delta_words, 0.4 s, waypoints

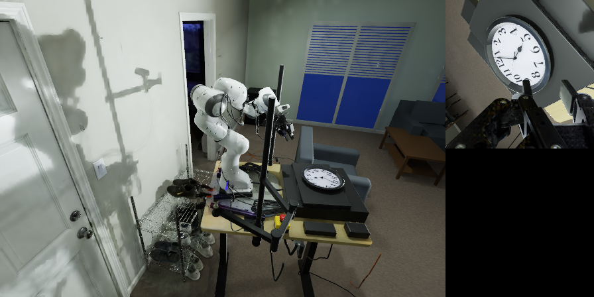R 425 652 1266, 51 78 -37, -40 60 69, 37. Camera 1012, 0 50 87, 100 -1 0

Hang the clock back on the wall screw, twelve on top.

R right 66 down 83 near 36 tipnear 14 ccw 12 tipright 8 close 1
